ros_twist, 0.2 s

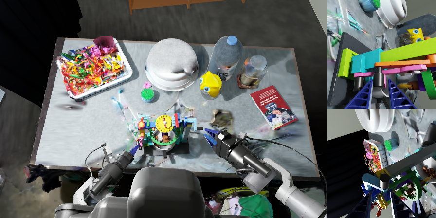R 396 -196 295, 70 55 -45, -50 -7 -87, 29. L 367 114 113, 83 -46 -31, 6 -49 87, 25. Camera 39 -12 1326, 40 0 -91, 5 -100 2

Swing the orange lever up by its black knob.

right_twist: {linear: {x: 0.000, y: 0.000, z: 0.000}, angular: {x: 0.00, y: 0.00, z: 0.00}}
right_gripper: {position: 0.029}
left_twist: {linear: {x: 0.004, y: -0.002, z: -0.004}, angular: {x: 0.01, y: -0.02, z: 0.01}}
left_gripper: {position: 0.008}
